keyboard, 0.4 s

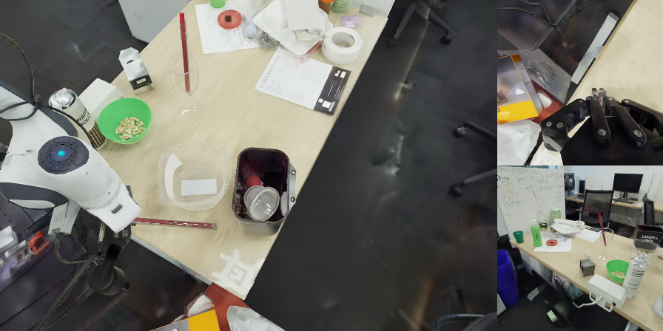R -291 783 240, -1 100 0, -3 0 100, 8. Camera 845, 1 89 46, 100 -1 0

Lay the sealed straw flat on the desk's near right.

> a4 f18 w2 e1
